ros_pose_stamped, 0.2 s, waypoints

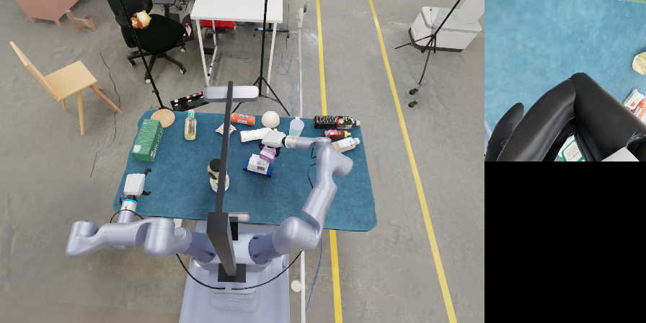R 469 -165 206, -31 17 -94, 49 87 0, 61, tips -22 87 127, -37 138 142, -32 79 89, -45 82 71, -59 81 57. L 321 416 173, 45 -28 -85, 88 -5 48, 93, tips -1 76 138, 13 156 144, 18 81 91, 33 83 75, 50 82 65. Camera -190 -37 1274, 50 0 -87, 0 -100 0
right_pose: {position: {x: 0.4693, y: -0.1646, z: 0.2061}, orientation: {x: -0.247, y: -0.952, z: -0.043, w: 0.173}}
right_gripper: {position: 0.0612}
right_thumb: {thumb_x: -0.0221, thumb_y: 0.0874, thumb_z: 0.1267}
right_index: {index_x: -0.0366, index_y: 0.1382, index_z: 0.1422}
right_middle: {middle_x: -0.0324, middle_y: 0.0793, middle_z: 0.0894}
right_ring: {ring_x: -0.0450, ring_y: 0.0818, ring_z: 0.0711}
right_little: {little_x: -0.0595, little_y: 0.0811, little_z: 0.0569}
left_pose: {position: {x: 0.3212, y: 0.4161, z: 0.1733}, orientation: {x: 0.720, y: 0.636, z: 0.078, w: 0.265}}
left_gripper: {position: 0.0928}
left_thumb: {thumb_x: -0.0014, thumb_y: 0.0755, thumb_z: 0.1375}
left_index: {index_x: 0.0125, index_y: 0.1560, index_z: 0.1441}
left_middle: {middle_x: 0.0177, middle_y: 0.0807, middle_z: 0.0908}
left_ring: {ring_x: 0.0327, ring_y: 0.0830, ring_z: 0.0750}
left_little: {little_x: 0.0495, little_y: 0.0816, little_z: 0.0650}

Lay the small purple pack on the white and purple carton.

right_pose: {position: {x: 0.4775, y: -0.1350, z: 0.1977}, orientation: {x: -0.171, y: -0.970, z: -0.029, w: 0.169}}
right_gripper: {position: 0.0170}
left_pose: {position: {x: 0.3211, y: 0.4160, z: 0.1732}, orientation: {x: 0.720, y: 0.637, z: 0.078, w: 0.265}}
left_gripper: {position: 0.0974}
left_thumb: {thumb_x: -0.0015, thumb_y: 0.0758, thumb_z: 0.1374}
left_index: {index_x: 0.0125, index_y: 0.1556, index_z: 0.1442}
